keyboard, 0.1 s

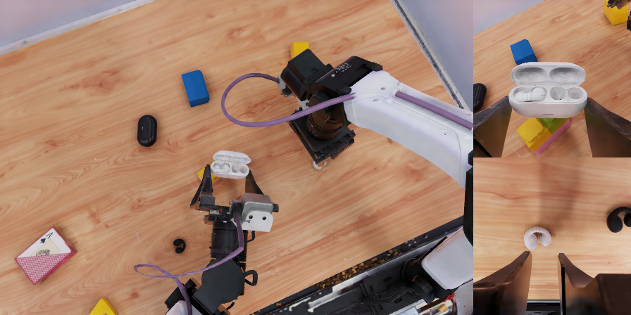R 171 719 199, 3 100 1, 86 -4 51, 27. L -12 645 146, 7 -1 100, 96 26 -6, 68. Camera 755, 0 96 26, 100 0 0

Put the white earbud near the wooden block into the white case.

R> d1 f2 L> x13
